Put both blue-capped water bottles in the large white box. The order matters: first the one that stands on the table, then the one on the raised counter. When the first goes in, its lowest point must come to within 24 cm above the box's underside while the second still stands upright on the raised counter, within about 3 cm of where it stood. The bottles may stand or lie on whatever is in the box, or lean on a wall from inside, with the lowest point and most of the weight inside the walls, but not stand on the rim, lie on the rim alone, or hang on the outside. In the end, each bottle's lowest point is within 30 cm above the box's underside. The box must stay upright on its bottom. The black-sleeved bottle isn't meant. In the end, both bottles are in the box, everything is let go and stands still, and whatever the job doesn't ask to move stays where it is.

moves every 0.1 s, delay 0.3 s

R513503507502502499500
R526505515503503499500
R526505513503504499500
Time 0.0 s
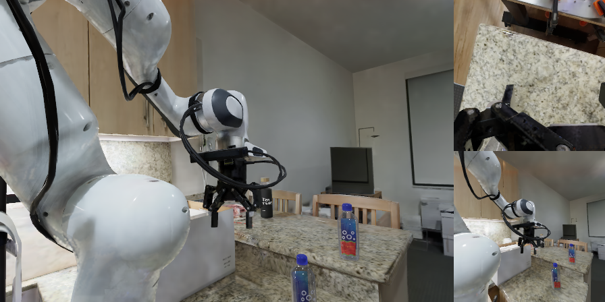C498 R501546389495597476412507547088e442441310

R534506516502505499500
R540506519503505499500
R546507522503506498500
R550508523503506498500
R551509523503506498500
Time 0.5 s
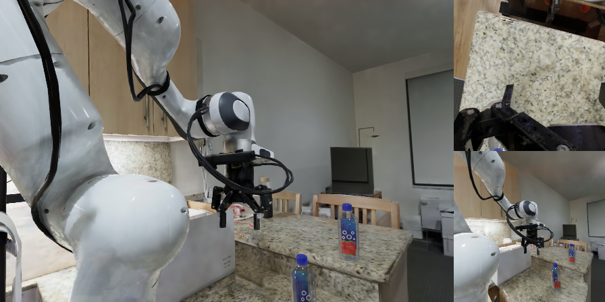C498 R507548394495598481413505550088e446440314

R551510523503506498500
R551511523503505498500
R551512523503505498500
R550512523503505498500
R550514523503505499500
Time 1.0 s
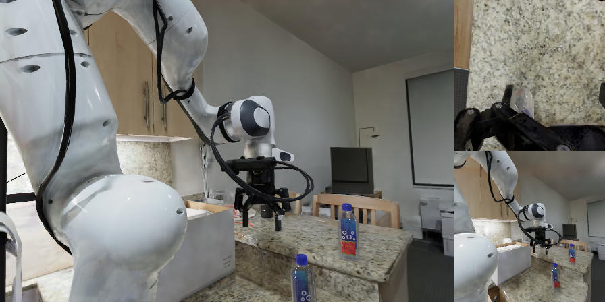C498 R523551402496599489418503557088e454438325

R549516523503506499500
R546516522503505499500
R535513518502504500500
R528514515502504500500
R523514513502504500500
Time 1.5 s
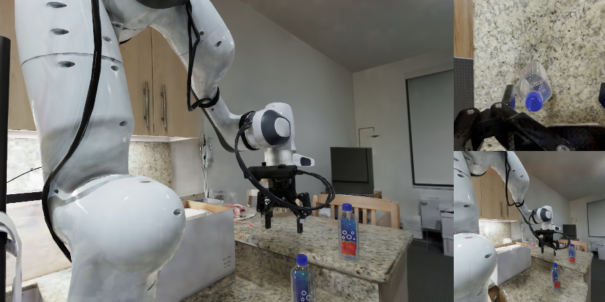C498 R539555411499600495422502562088e465438335

R519514511502504500500
R516513509502504501500
R514511508502504501500
R513509507502504501500
R512508507502503501500
